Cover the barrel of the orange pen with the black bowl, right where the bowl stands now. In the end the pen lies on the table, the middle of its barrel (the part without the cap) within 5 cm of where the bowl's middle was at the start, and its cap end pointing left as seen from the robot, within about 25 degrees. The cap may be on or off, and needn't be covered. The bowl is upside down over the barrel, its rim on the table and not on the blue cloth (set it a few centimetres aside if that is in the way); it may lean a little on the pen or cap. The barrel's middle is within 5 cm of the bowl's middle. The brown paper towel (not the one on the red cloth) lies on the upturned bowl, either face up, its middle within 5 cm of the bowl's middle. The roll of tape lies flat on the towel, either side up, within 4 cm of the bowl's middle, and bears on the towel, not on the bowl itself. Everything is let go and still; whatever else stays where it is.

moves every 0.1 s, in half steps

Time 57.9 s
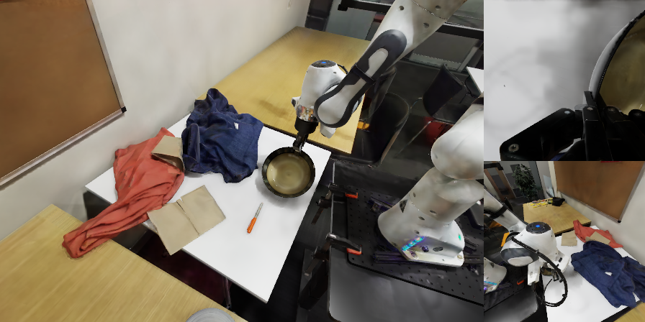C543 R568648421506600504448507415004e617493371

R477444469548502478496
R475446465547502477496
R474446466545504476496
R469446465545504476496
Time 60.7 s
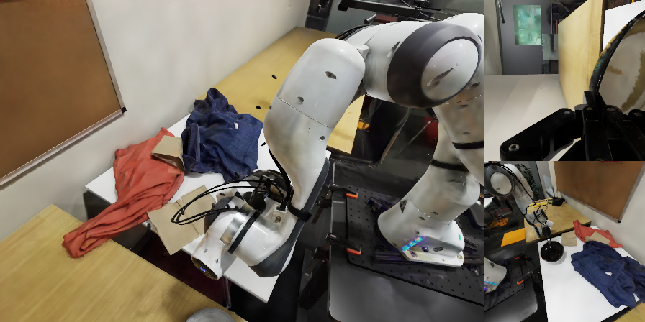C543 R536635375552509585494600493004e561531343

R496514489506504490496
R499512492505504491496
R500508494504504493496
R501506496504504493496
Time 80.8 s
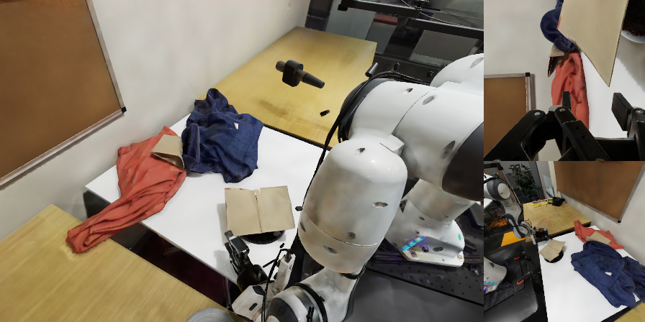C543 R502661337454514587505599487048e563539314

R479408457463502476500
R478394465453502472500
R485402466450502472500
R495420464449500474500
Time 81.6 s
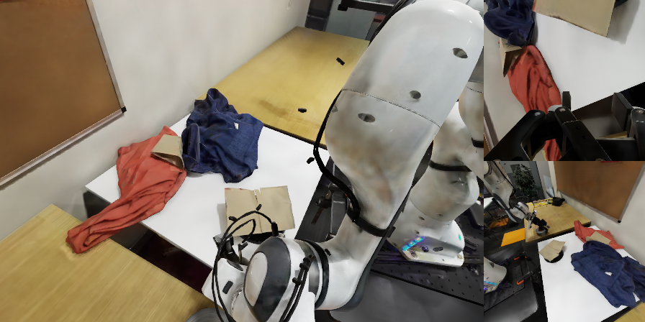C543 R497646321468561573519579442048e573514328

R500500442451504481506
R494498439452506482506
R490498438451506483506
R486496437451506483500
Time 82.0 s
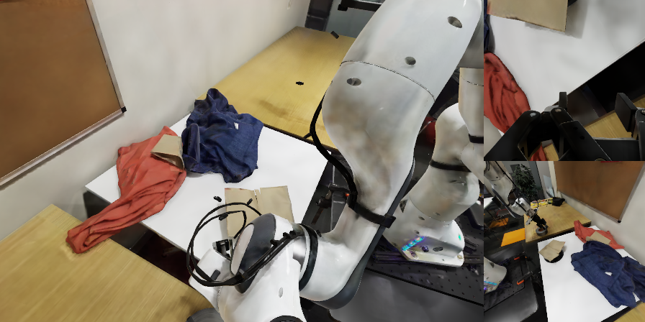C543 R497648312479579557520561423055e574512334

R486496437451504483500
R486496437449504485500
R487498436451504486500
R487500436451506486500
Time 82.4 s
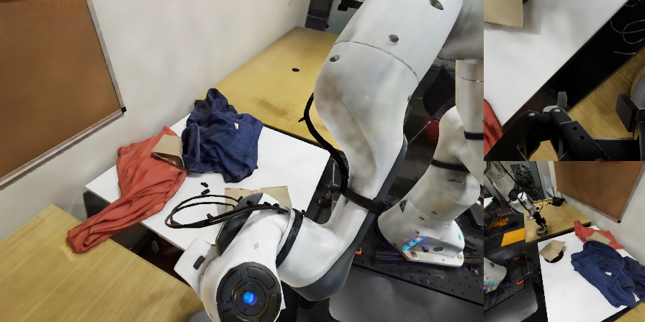C543 R496648303488592536518538409056e574512339

R486504437454504486505
R485506441458504487505
R485506450463502491500
R486504464473498495500
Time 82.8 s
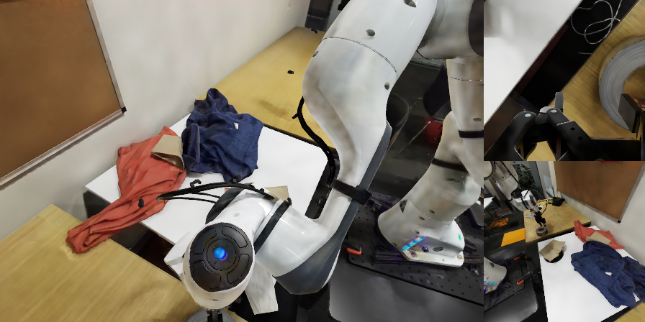C543 R495649295496598518514519403061e572514344

R489500470477498496500
R490498472480496496500
R490496472480496496500
R488496474481496497500
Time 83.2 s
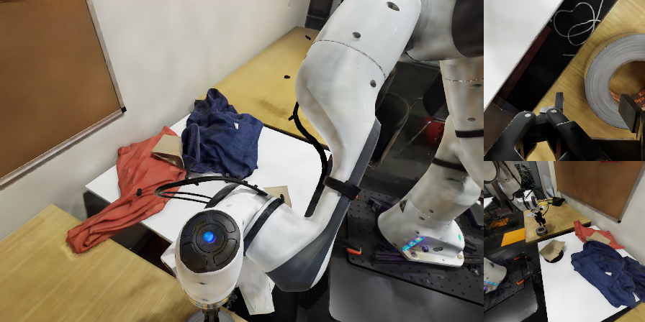C543 R495650292499599510513510401061e571516347

R488496474480498499500
R488496474480498499500
R489494480484496500500
R489494488489494501500
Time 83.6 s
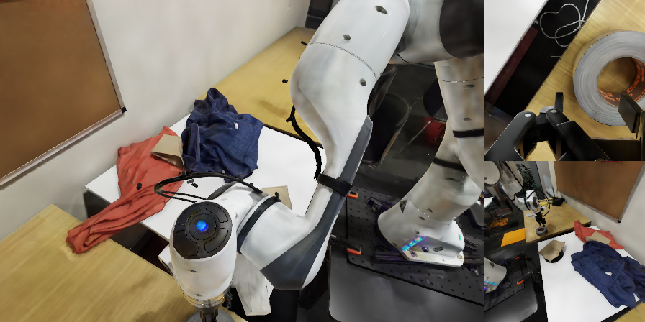C543 R495651289501600503511503401061e570518349

R489492491492494501500
R490492494493494502500
R491490495495494503500
R493490496495492503500
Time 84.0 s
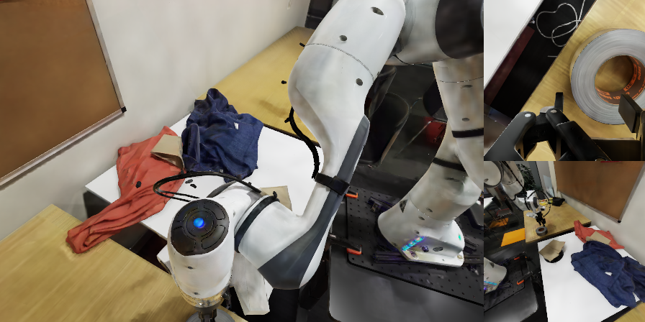C543 R494650288501600501511501401061e569518349

R494492498497494503500
R497496500
hold
hold
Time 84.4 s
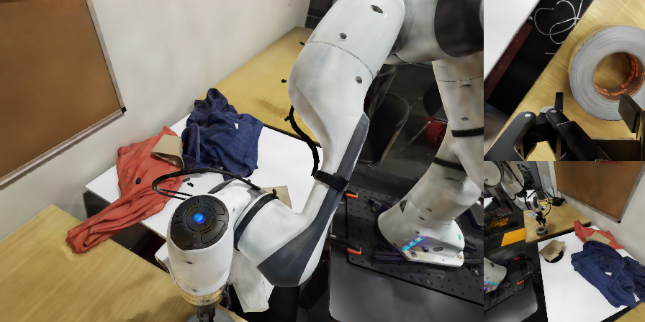C543 R493650288501600500513500401061e569518350

hold
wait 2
R503530503
R503560503
R502580504
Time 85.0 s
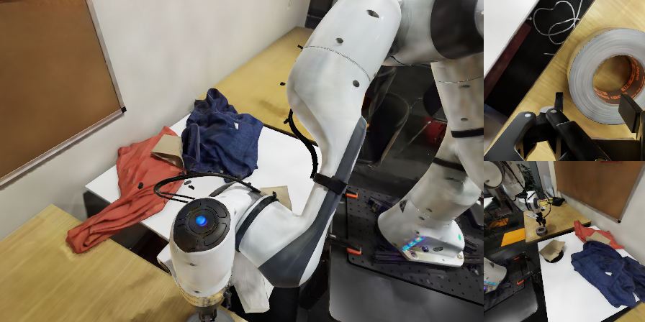C543 R494653288501600499514499401061e568520350

R497590503
R494586500
R489572498
R484550497503504503500
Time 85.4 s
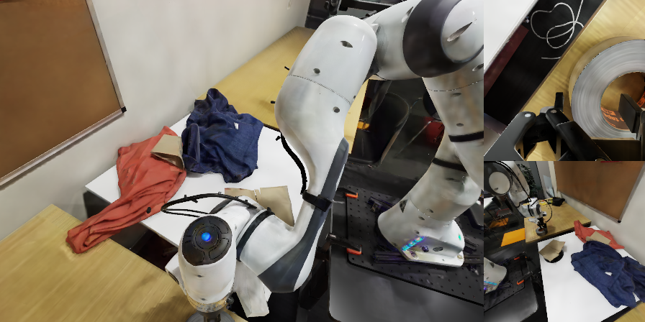C543 R496665288502600498515498401061e564526349

R483540498503504503500
R482534500505504504500
R482532503505504504500
R483530501505506504500
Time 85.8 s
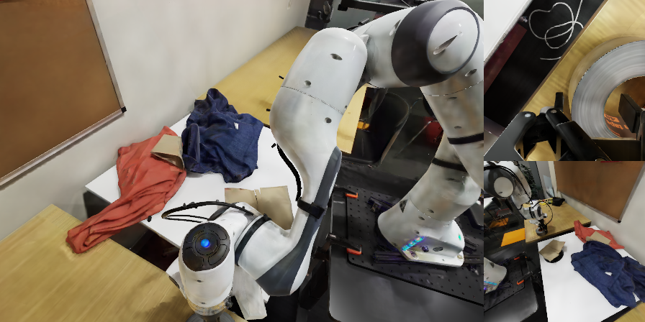C543 R496669288502600498516498401061e563529349

R483528501505506504500
R485528502505504504500
R485528502505504504500
R485528502505504504500
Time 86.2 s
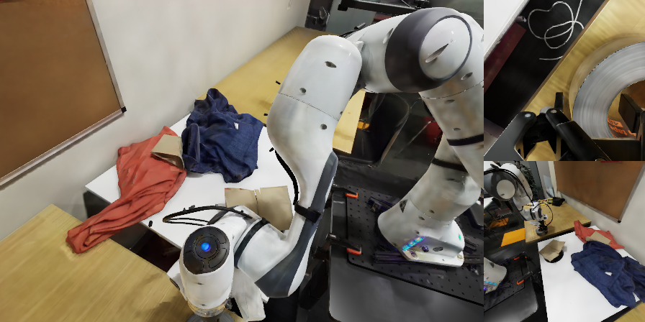C543 R496672288502600498515497401061e562531348

R485522502506504502500
R486516501506504502500
R486510501506504502500
R486508504507504504500
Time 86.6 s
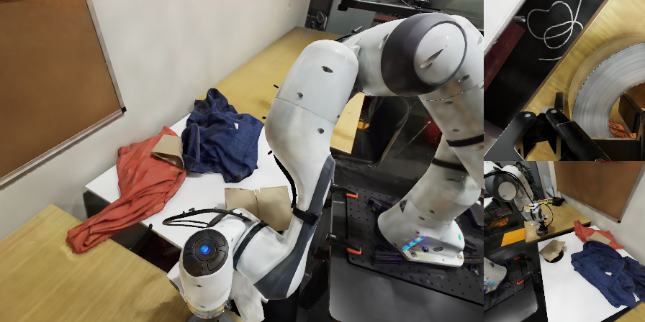C543 R495674288502600497515497401061e561532348

R486506504507504504500
R488506505507504504500
R489506504506504502500
R493504502
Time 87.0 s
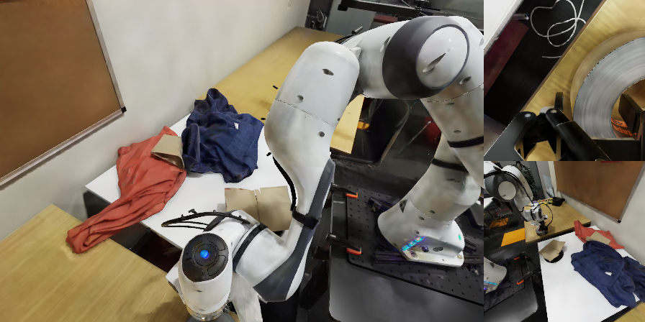C543 R494674288501600500514500401061e561532346

R497502503
R500502503
R502500504
R502500504
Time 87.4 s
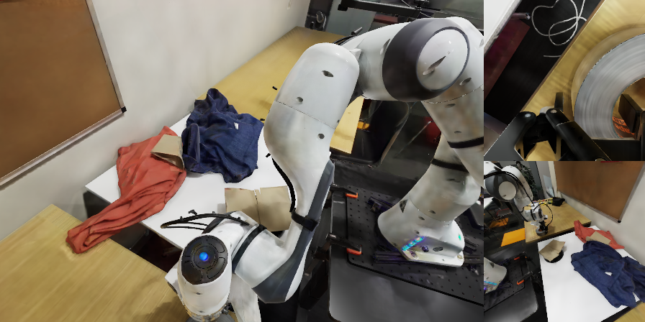C543 R493675288500600500513500401061e560532346

hold
hold
hold
hold
hold
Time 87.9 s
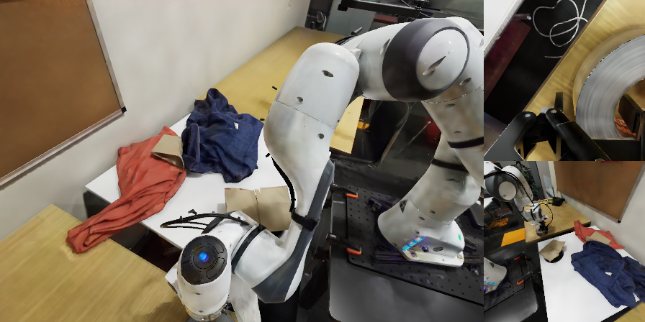C543 R494675289501600501513501401061e560532346

R501498498497500500460
R501498498497500500460
R501498498497500500460
R501498498497500500460
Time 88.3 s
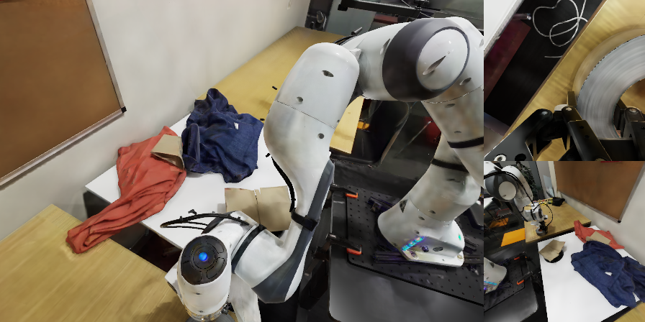C543 R493675288501600501513501401038e560532346

R503500500498500499462
R503500500498500499462
R503500500498500499462
hold
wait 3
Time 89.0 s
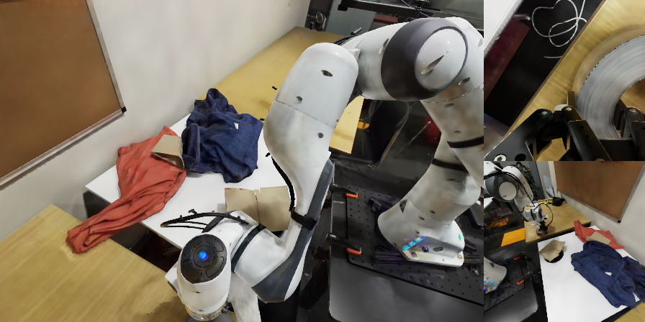C543 R494675288501600500513500401038e561532347

R506454511
R511410523
R518370540
R524340558
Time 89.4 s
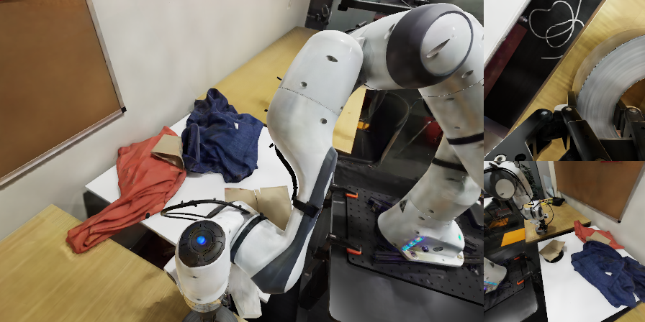C543 R494667290502600497512497401038e563528350

R525368551506498502490
R540386572507500504490
R556404591506504502490
R561426601504506501490
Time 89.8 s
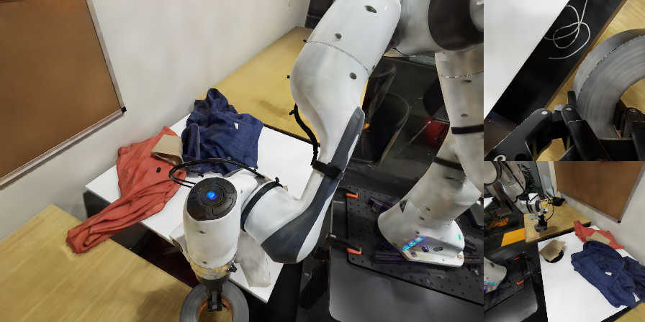C543 R498653300502600498511498401038e573516355

R555440607504506501490
R551452603505506504490
R536462568503504505490
R534466561502504507490
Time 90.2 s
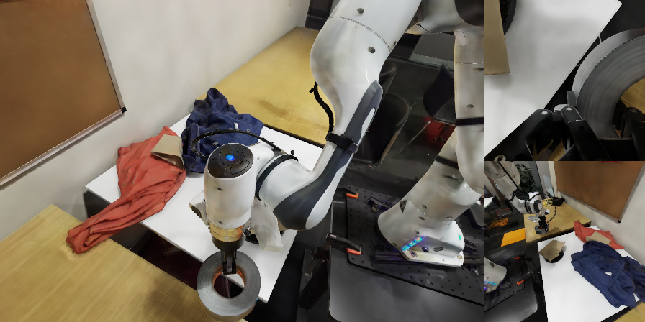C543 R505649315504600500507499400038e581508359

R531468562502504507490
R533468574502506507490
R524468561502504507490
R524468566502506507490
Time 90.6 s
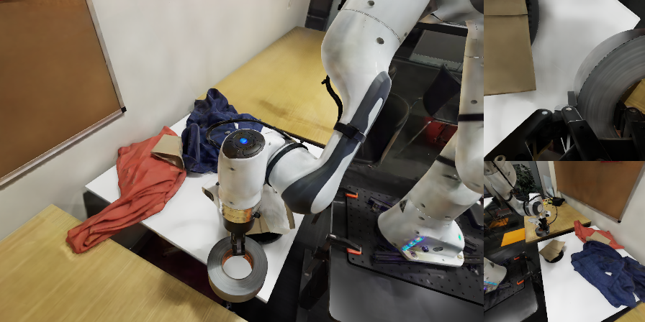C543 R510649325504600500504499400038e586504361

R526468568502506507490
R531466577502506507490
R521468561502504507490
R522468567503504508490
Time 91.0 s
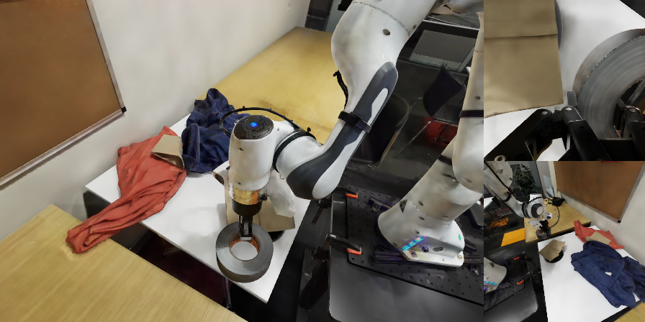C543 R515648336504600499501499400038e591501363

R523468568503504508490
R527468579503506508490
R520468562503504508490
R520468568503504508490
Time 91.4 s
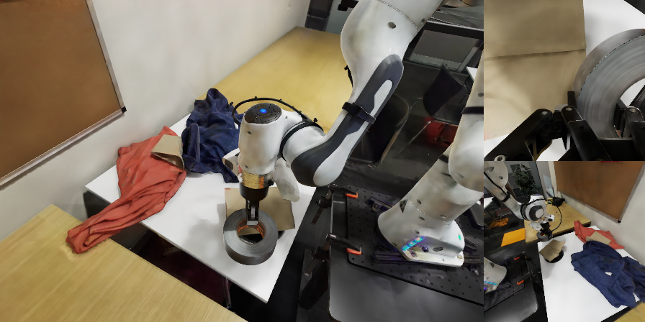C543 R519648346504600498498498400038e596498364

R523468571503506508490
R525470581505506507490
R517470565505504507490
R517470568505504507490
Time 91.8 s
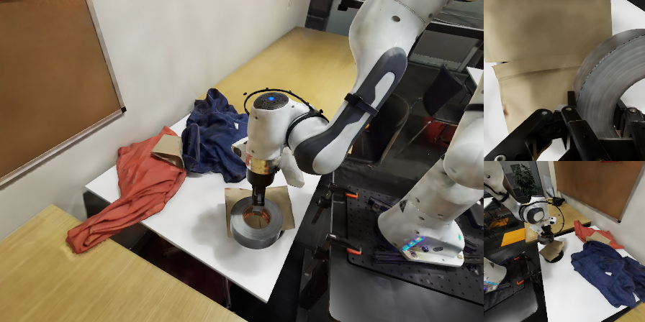C543 R524647357504600498494498400038e601496365

R519470572505506507490
R524470582506506508490
R516472567506504508490
R518478571506504508490
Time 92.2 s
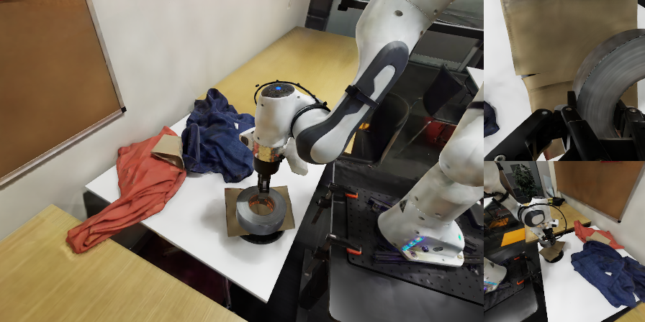C543 R529646366504600497491498400038e604495365

R519484575506506508490
R521486582505506507490
R515486568505504507490
R506500553505502507490
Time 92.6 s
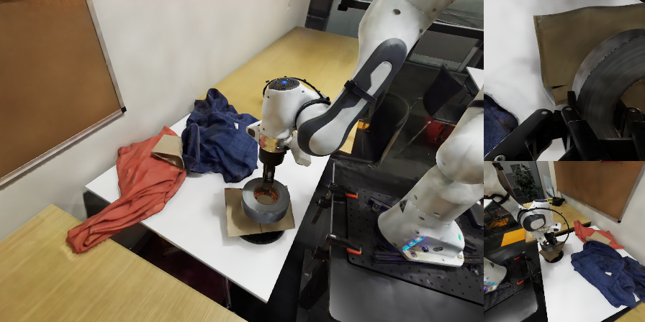C543 R533647376503600497488498401038e606495367

R498512536508502507490
R493520526506500505490
R488516514505500507490
R482518508503502505490
